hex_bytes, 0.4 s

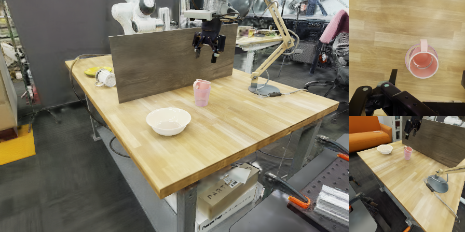R 118 229 879, -18 98 -14, -61 0 79, 87. Camera 421, -1 48 88, 100 2 0

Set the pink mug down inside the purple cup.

7FD7FB7FA80080080000C
